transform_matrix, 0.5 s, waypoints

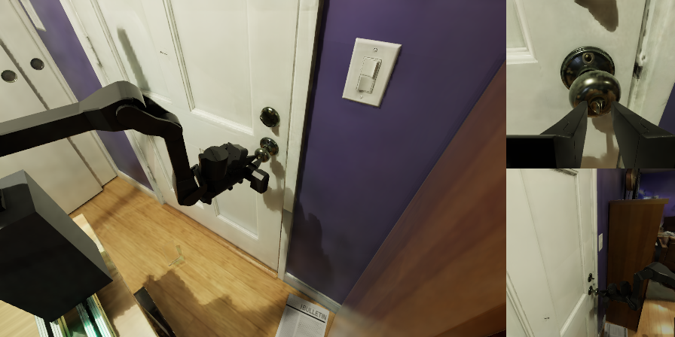R 548 -88 -178, 97 13 -20, 13 -99 -2, 20. Camera 190 -505 332, 45 55 -70, 75 -66 -4
matrix: 0.203 0.131 0.970 0.548 0.011 -0.991 0.132 -0.088 0.979 -0.016 -0.202 -0.178; gripper: 0.020

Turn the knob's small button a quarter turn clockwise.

matrix: 0.205 0.130 0.970 0.550 0.009 -0.991 0.131 -0.088 0.979 -0.018 -0.204 -0.177; gripper: 0.015
